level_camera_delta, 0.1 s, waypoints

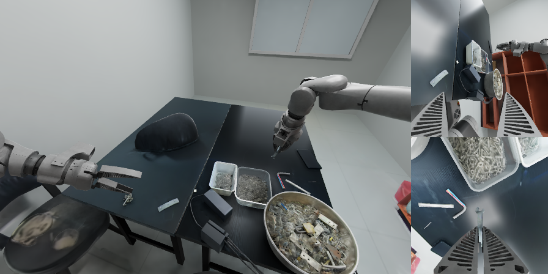R 346 514 603, 8 95 30, -76 -13 64, 8. L -240 451 355, 87 48 13, 50 -85 -17, 119. Base. Camera 669, 0 59 81, 100 0 0

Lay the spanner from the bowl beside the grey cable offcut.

R501545510497508508496 L500501500500500500500 B500500499
